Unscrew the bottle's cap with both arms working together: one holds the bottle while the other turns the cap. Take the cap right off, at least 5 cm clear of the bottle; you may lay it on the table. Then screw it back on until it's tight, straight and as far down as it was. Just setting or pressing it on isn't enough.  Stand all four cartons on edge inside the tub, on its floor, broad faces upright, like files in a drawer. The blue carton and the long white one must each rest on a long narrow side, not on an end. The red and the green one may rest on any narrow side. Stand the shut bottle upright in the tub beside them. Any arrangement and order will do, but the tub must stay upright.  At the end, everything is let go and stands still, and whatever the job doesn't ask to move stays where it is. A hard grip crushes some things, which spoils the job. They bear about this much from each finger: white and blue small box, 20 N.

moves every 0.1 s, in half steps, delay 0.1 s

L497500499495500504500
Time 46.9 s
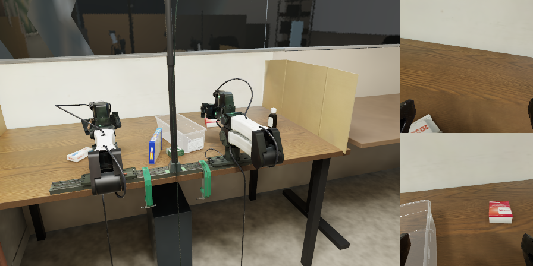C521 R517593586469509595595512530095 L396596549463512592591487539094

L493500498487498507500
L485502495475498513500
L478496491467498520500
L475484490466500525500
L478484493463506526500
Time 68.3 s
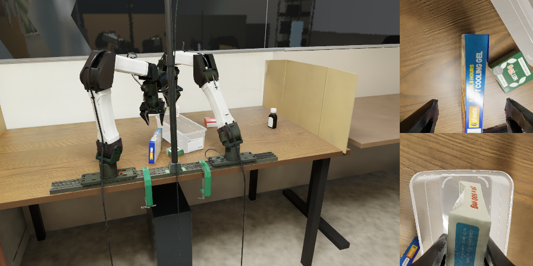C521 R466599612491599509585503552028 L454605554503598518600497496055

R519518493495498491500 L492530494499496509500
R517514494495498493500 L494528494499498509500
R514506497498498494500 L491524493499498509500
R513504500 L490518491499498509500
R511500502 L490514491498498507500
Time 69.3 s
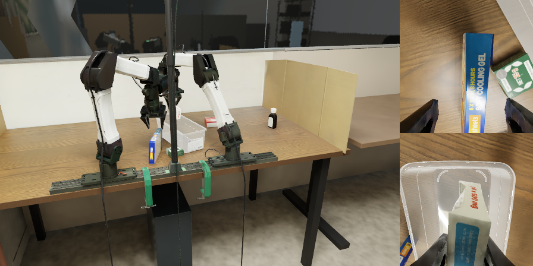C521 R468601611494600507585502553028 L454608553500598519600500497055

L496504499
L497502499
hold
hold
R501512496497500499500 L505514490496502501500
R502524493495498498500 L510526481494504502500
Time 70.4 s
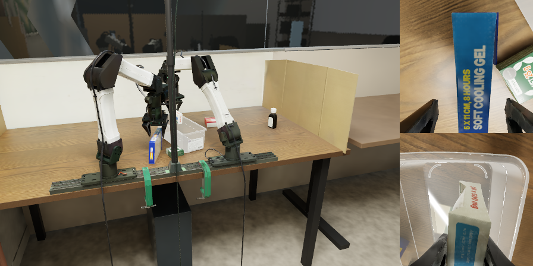C521 R469611610499600501584500554028 L456618551498599516600503494052

R497574499492500494500 L503522503
R499574498492500496500 L501518502500500500495
R499572498 L501512504499500498495
R499568498 L502504506501500497495
R502564493 L505498507503500497495
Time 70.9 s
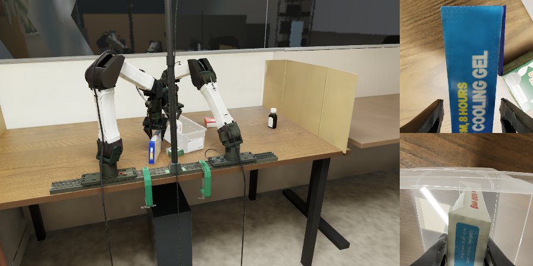C521 R469624610500600500584500554028 L456622551498599516600503494044

R499548496 L505492509505500496495
R499538496 L503490509505500496495
R497528499 L504488511505500496495
R497524499 L504486511505500496495
R497520499497500499514 L504486511505500496495
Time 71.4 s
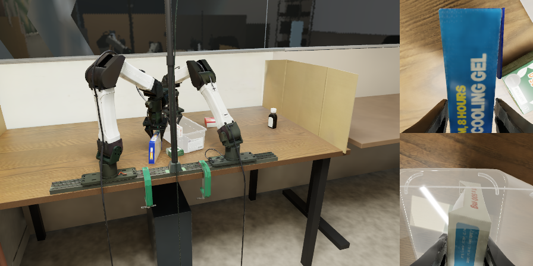C521 R469628610501600499584500554028 L456622551498599516600503494035

R497520499497500499508 L504486511505500496495
R497518499 L506486511505500496495
R499516498 L506486511504500494495
R494496502501500502500 L506486511504500494495
R489480510504500505500 L506488511505500496495
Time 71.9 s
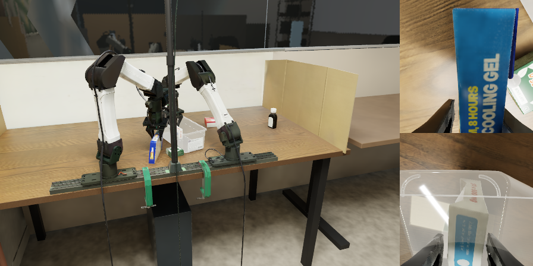C521 R469629610501600498584500554037 L456622551498599516600503494026

R488468508504500505500 L507488508505500496495
R489456510506500504500 L507488508505500496495
R488442508504500505500 L503470508503500497495
R492434507504500505500 L498452507503500497508
R490438508506500504500 L493432505
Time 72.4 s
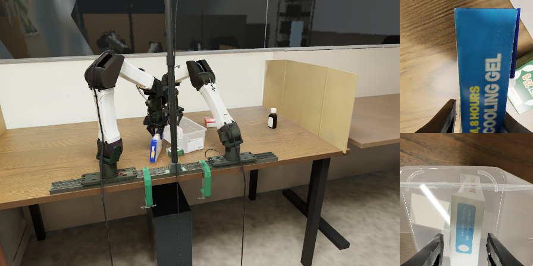C521 R469625610502600497584500554037 L457618552499598518600502494025

R491448505506500504500 L488422502
R491452505504500505500 L489416504
R491458505506500506500 L492446503
R482432521513500512500 L497430503
R479404531519502517500 L496408495
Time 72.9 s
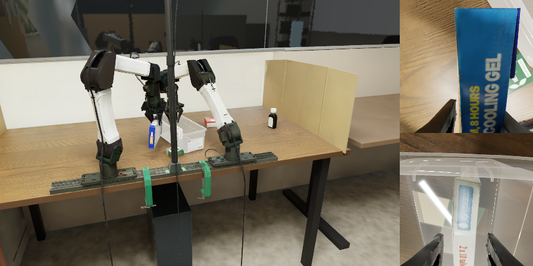C521 R470620610503600496584500554037 L455602553499598519600502494025

R489384553525506521500 L511386524504498494500
R505384566527512522500 L524388549515494488500
R529408564521516518500 L524424561511486490500
R543430555517518513500 L520456563504480492500
R548446544512516509500 L517472564500472494500
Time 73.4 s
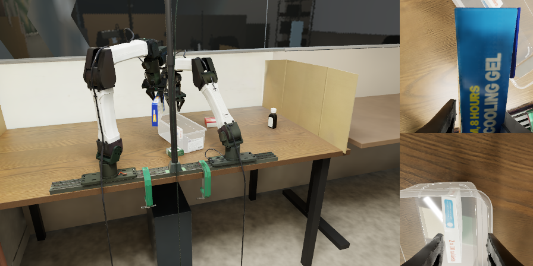C521 R473608621496600506589501546037 L459577562506595530600494497025

R554458538509518507500 L513492572498466494500
R562466537508518506500 L511504579498458494500
R556472527506516504500 L503516569495462498500
R560484519501516502500 L500532570493458498500
R560492514501516502500 L495542574493456498500
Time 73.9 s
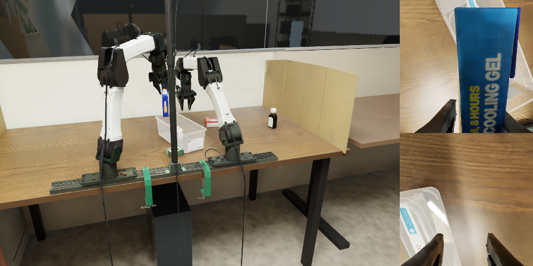C521 R487609628497600506594501534037 L464574576506594533598488516025

R555494512501514502500 L492542567494458500500
R554496508501514502500 L490550561492460503500
R543492506501512502500 L490550555492464503500
R537490502501510502500 L486550550492466503500
R531486504503508501500 L486550543492470503500
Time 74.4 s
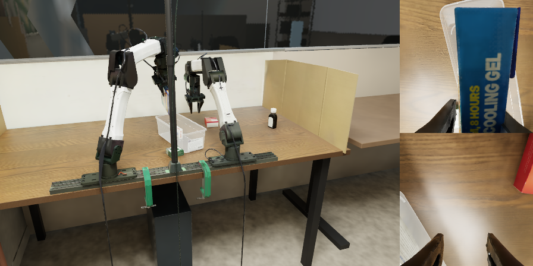C521 R499614630500600501597500524037 L464580588501595532592487537025

R524486502503506503500 L487542534495474504500
R518484502503506503500 L489536527495478504500
R513482500503504503500 L487534524495482504500
R511480500505504502500 L487536524495484504500
R510484499 L487538522495484504500
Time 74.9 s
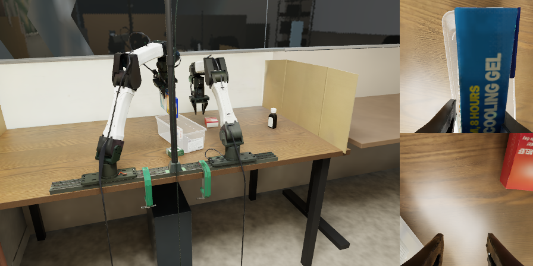C521 R504616630501600498598500521037 L464584592498595531588487546025

R511482500505504502500 L487536522495486504500
R511478502505504502500 L487536522495486504500
R508474504506504504500 L488534521496486506500
R503474501506502504500 L489530517496488506500
R498474501506500504500 L490526512496492506500
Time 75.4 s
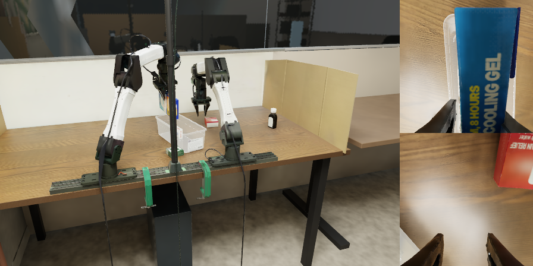C521 R506618630501600497598500518037 L463586595497595531585487550025

R496474501506500504500 L490524508496494506500
R496474501508500504500 L490524508496494506500
R496474501507500502500 L490524508496494506500
R498474501507500502500 L490522508495494504500
R496478501 L493514505
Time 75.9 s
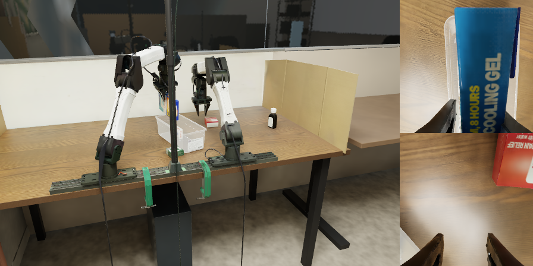C521 R506616630501600498598500518037 L463588596495596529585489552025

R498488501 L496504501
R498496501
hold
hold
hold
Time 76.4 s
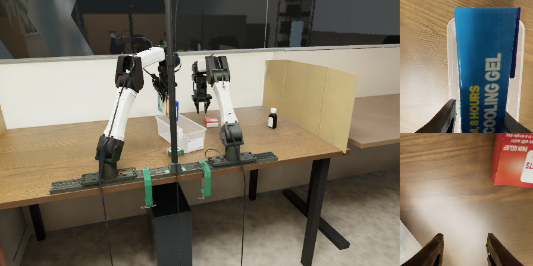C521 R506614630500600500598500518037 L462589596494596529584489553025

L509504497497502499490
L518508496495502498490
L518526496491502499490
L515542495487502500490
L513566495484502502490
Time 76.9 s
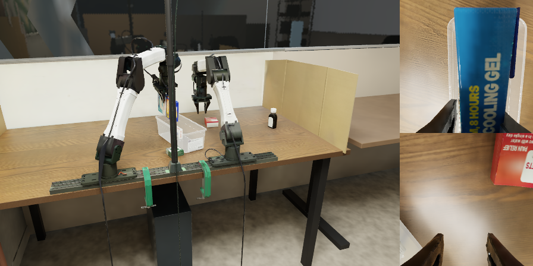C521 R506614630500600500598500518037 L462591597493596526584492554024

L514584497482504502490
L513576495484504502490
L514584493482504502490
L515588495482504502490
L514574493484504502490
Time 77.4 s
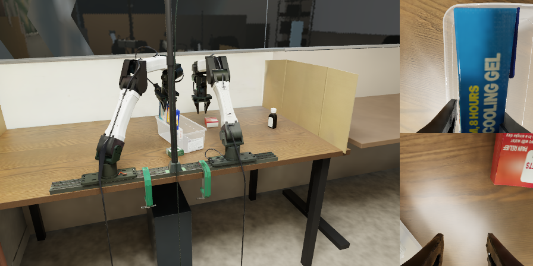C521 R506614630500600500598500518037 L463604598489598519584498555023

L513578489484504502490
L513576489485504501490
L513570489489504498490
L510568486489504498490
L512552485490504497490
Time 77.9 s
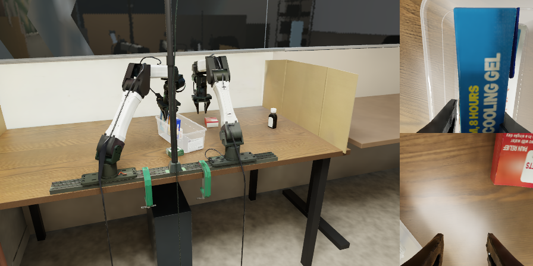C521 R506614630500600500598500518037 L463616599488598514584503554023

L510538486493504498490
L510528486495504498490
L510522486495504498490
L510514486495502498514
L511510490495502498512
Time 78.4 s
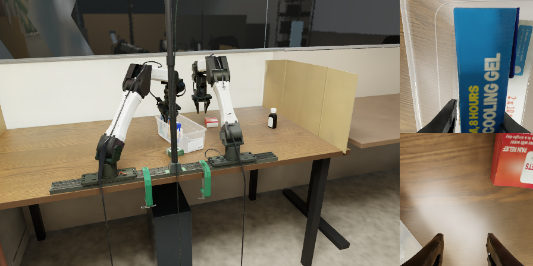C521 R506614630500600500598500518037 L463619599487598514584503554027

L512508492497502497508
L512506492
L514492497500502494500
L516478503504504492500
L518466502504504492500
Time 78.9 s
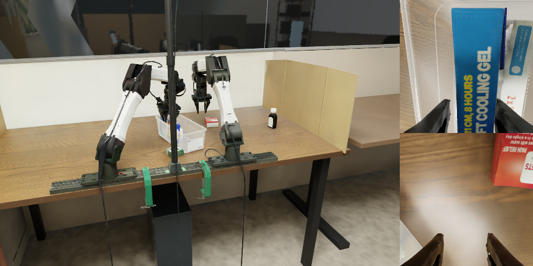C521 R506614630500600501598500518037 L464618599488598515584502555035

L516462496500504494500
L514454491500504494500
L510454488502504493500
L510460486500504494500
L509454484502504493500
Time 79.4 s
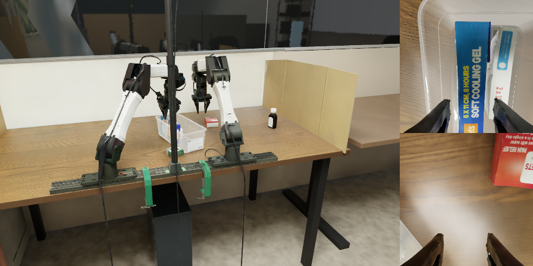C521 R506614630500600501598500518037 L464612599488598515584502555035

L515424482510516486500
L516402473514530480500
L514392455515542476500
L513402447515550476500
L510430439512552479500
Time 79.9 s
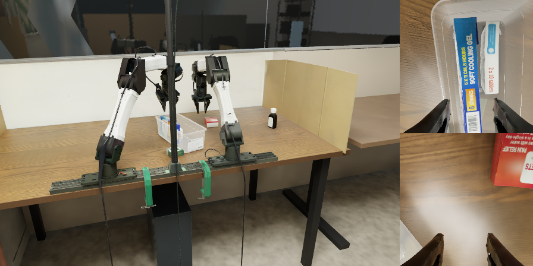C521 R506614630500600501598500518037 L465596595500597525590490542035

L509454437508554482500
L508468433509556484500
L508472433512556485500
L507478432514556486505
L509484431516556486505
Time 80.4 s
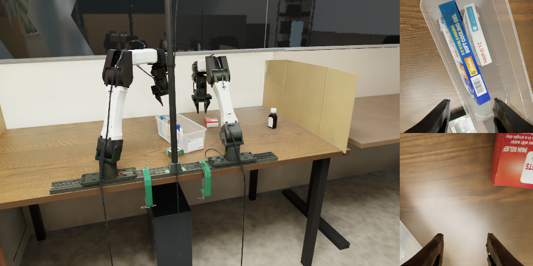C521 R506614630500600500598500518037 L464589585515594532597479514037

L509494429517556488509
L509502429517558488506
L510510428519556489509
L511514430521556488507
L510522428522556490510
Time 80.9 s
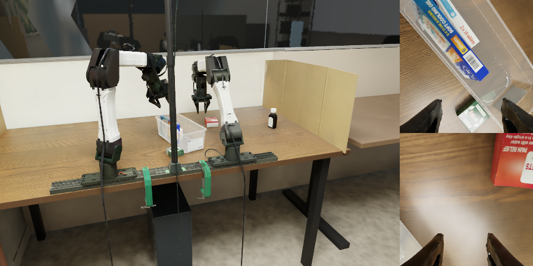C521 R506614630500600500598500518037 L464590574531587537595474482052

L513526429523556492507
L513536429523554494510
L514540431525554493507
L516548431525554493509
L517552430526554495507
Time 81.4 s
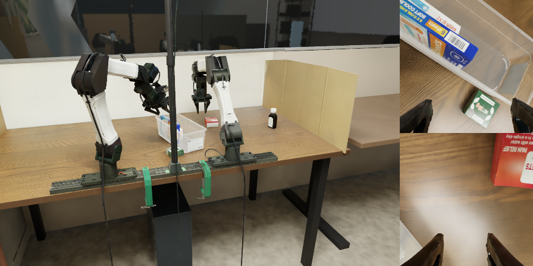C521 R506614630500600500598500518037 L465596564545579542584477452068

L517558430526554497510
L518562432528552496507
L522570431528552496509
L522576431528552496507
L520556442518542498500
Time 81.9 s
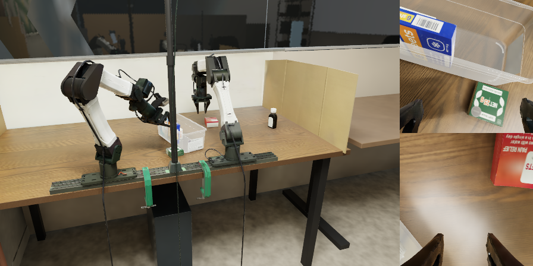C521 R506614630500600500598500518037 L466609557557569545570489429083

L523554445515538499500
L527546452516534496500
L524554449514532497500
L520556450508530499500
L516546456504526501500
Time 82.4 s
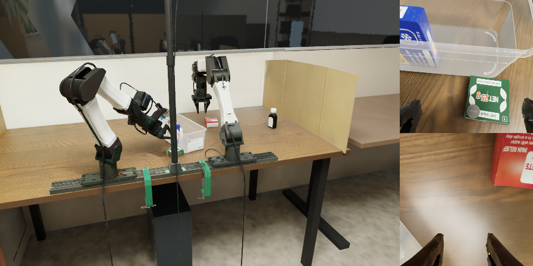C521 R506614630500600500598500518037 L468617553563563545559498419084

L517542460502522499500
L519534465502520499500
L518534466497518499500
L516532467497516499500
L514532469499516498500
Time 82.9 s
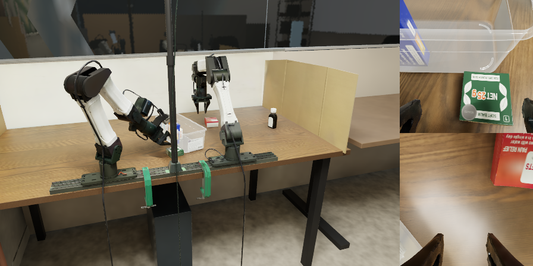C521 R506614630500600500598500518037 L469622552565563544556500417084

L516532467499516498500
L513532466497516499500
L511524466496514499500
L509518467496514499500
L510512469497514499500
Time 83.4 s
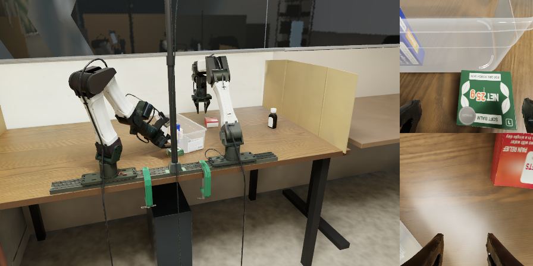C521 R506614630500600500598500518037 L470625552565562543555501416084

L510512469497514499500
L510512469497512499500
L510512469497512499500
L506508475499510498500
L505502485499508498500
L504498492
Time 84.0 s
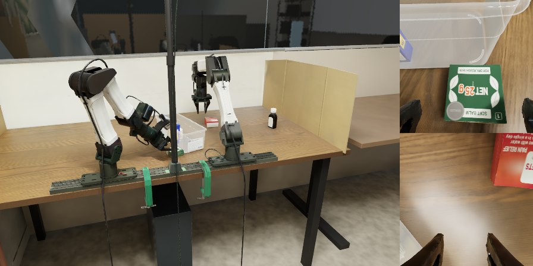C521 R506614630500600500598500518037 L471627548567563539551499414084

L503496497
hold
hold
hold
hold
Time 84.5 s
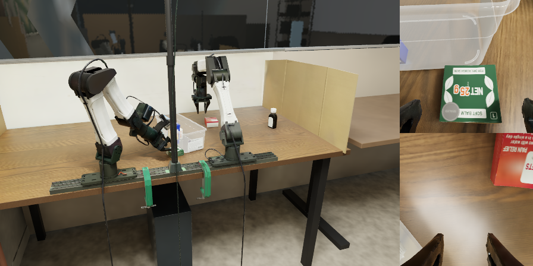C521 R506614630500600500598500518037 L472627548568562538549499413084

hold
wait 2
L503510501
L508520504498502501500
L513538506496504501500
L513552508495504504500
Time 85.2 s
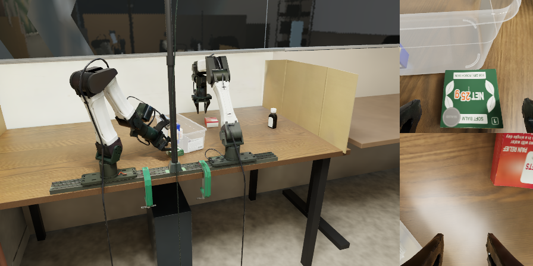C521 R506614630500600500598500518037 L473628549569561539549500413084

L515550505497504503500
L512544504
L507532502
L502526499
R495498491498498505500 L501516502496498501492
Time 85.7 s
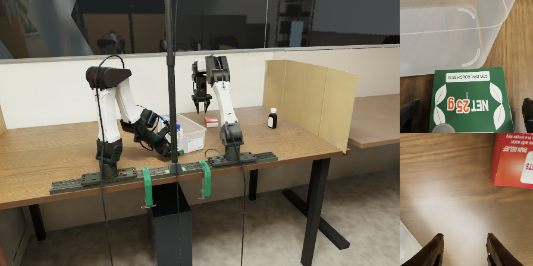C521 R506614630500600500598500518037 L476634550570562536546500411084

R490494484496496508500 L499512503498498501492
R479488465493492515500 L497508503498498501484
R471480449491486522500 L497506503498496501484
R464468434489484529500 L497506503498496501484
R459450434495482534500 L495506504498496501487
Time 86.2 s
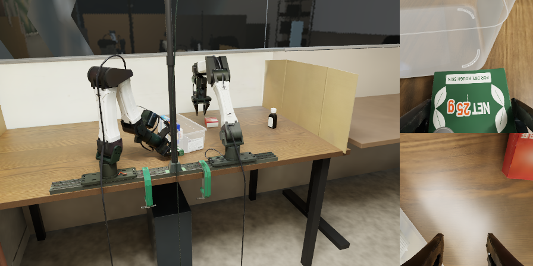C521 R504616625493600494597508521037 L476635550570561536546500411062

R457442433496482537500 L495506504498496501488
R455446429496480537500 L495506504498496501492
R455450427495480538500 L487490500498496501492
R454452425495480538500 L478474497498496501492
R456454431496482536505 L471446496
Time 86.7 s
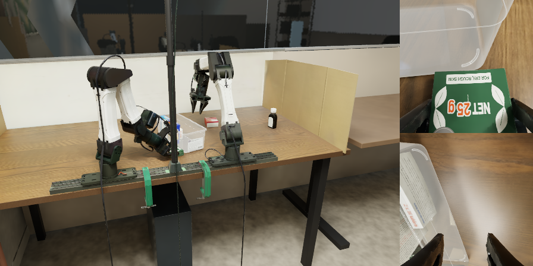C521 R498608614475596488592528529037 L475634548569563535546499411061

R460456436497484533505 L467422501
R464458441498484530500 L473410508509500495490
R466460442497486529500 L490396519513502493490
R468460441497486529500 L502388525513502493490
R470460439497486529500 L507384525513502493490
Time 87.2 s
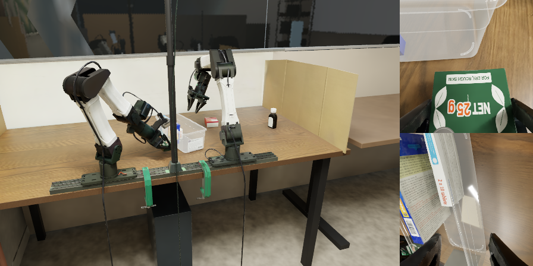C521 R493604605461590483584543534041 L469621545567566533547496412061

R471460438498486530508 L508384527514500491490
R471460438498486530508 L506384528514500491490
R472460440498488530500 L504388528514498491490
R471458436498488530500 L508394546519498482490
R469456432499486532500 L510402564525496474490
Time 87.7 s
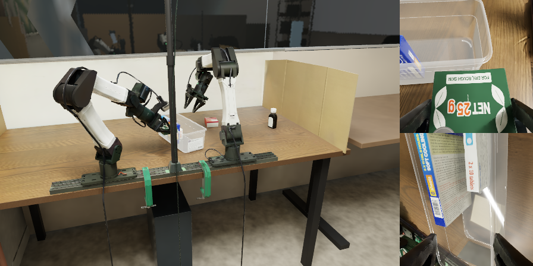C521 R489599596450584478575555537048 L470602548570561537547499412061

R472460440500488530500 L508424559521496475490
R473458435499488532508 L507448561522498473490
R472456429498488537508 L506462570525498470490
R472452423500486540507 L495490563525500470490
R472450427500488540500 L485524541514502474490
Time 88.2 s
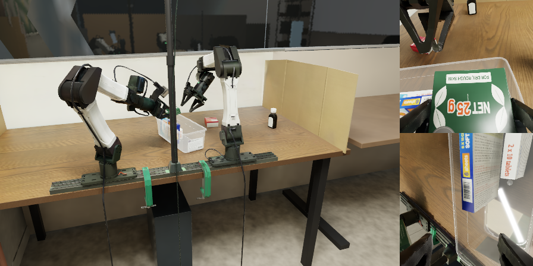C521 R486594586438574473563567540057 L472589564579533552550514414061

R477458442501490533500 L486528520504502482490
R480462450500490530500 L486524507503504484490
R483468453499492528500 L484514502508504487490
R483470453501492525500 L480520503506502487490
R486470456502494523500 L483522500503502490490
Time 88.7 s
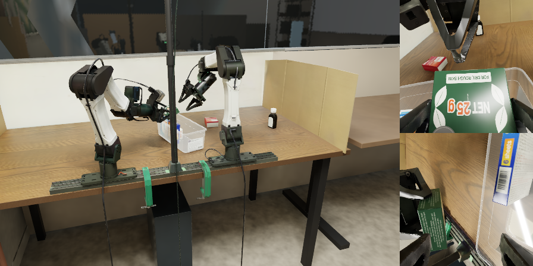C521 R483589578429564470551576541059 L470592567583516553550520416061

R488472462501494521500 L485518501501500491490
R490476465500494519500 L485514499502500493490
R490478465500494519500 L482514498502500493490
R491478463500494519500 L482516496502500493490
R492478465502496518500 L483516495502500493490
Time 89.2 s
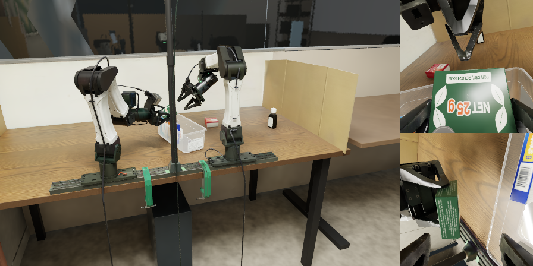C521 R482586575425559469544579542059 L468593566585508553550524417061

R494482470501496515500 L487514498
R494484477500496511500 L490512501493498498490
R495488480501496510500 L491506505493498498490
R495488480501498508500 L492504507
R496490482501498508500 L492502507
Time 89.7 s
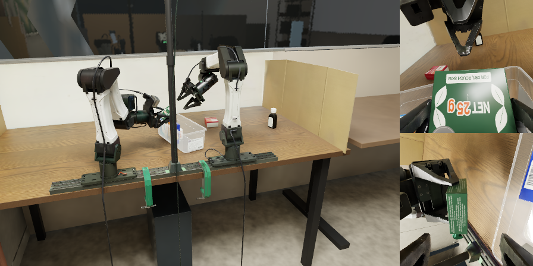C521 R482585573424556468541580543059 L468594565585507552549524416061

R497490486500498506500 L490502508
R497494491 L492502507
R498498494 L495502504
hold
hold
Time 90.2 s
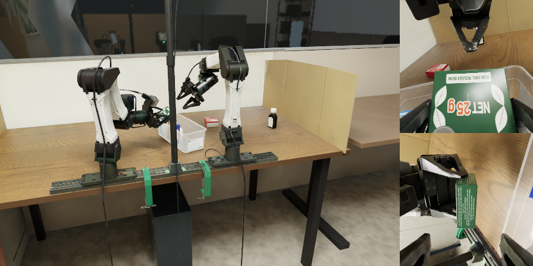C521 R481584571422554467538582543059 L466595565585507553550522416061

hold
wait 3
R490510491
R480518480
R463528475
R458532477494504496500
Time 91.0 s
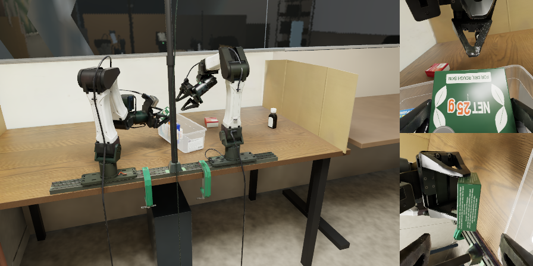C521 R478587569422554468536580548059 L466595565585507553550521416061

R461532480489506493500
R478524487486508490500
R483520493488510491500
R482520498493508492500
R483520495495506491500
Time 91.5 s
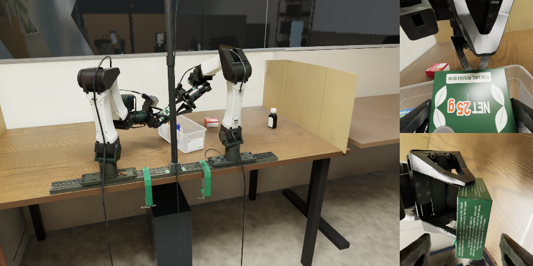C521 R471591565422553467536581546059 L466595565585507553550521416061

R488520496495506491500
R491516499495506493500
R490514501497506492500
R489514504498506494500
R493512505498506494500
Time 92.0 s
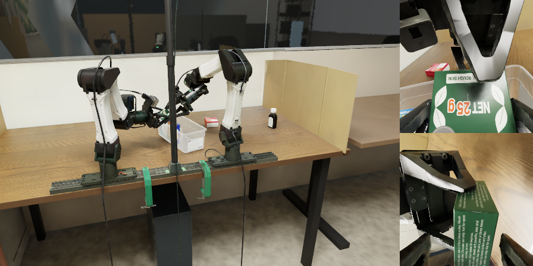C521 R468593564422553466536582545059 L466595565585507553550521416061

R497510510498506494492
R499506515500506494492
R499506515500506494484
R499506515501506496484
R499506515501504496484
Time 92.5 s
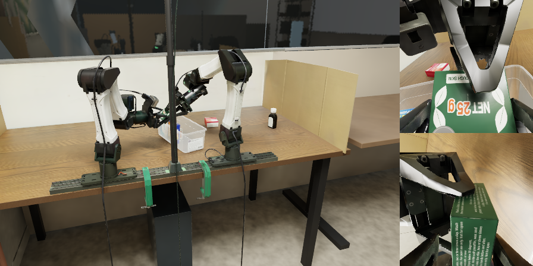C521 R467594564422553467538582543038 L466595565585507553550521416061

R498506513501504496484
R498504511501504496484
R496498508498502501484
R496498508498502501492
R497498510500502500488
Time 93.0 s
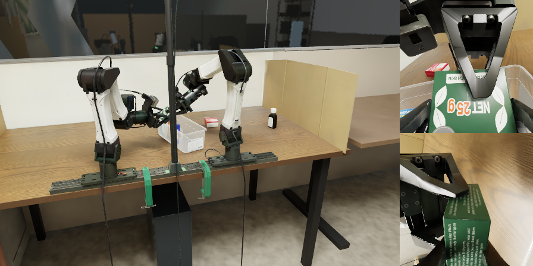C521 R468595564423555468540581544023 L466595565585507552550521416061

R496498508500502500492
R496498508500502500492
R496498508500502500492
R498498505
R498498505
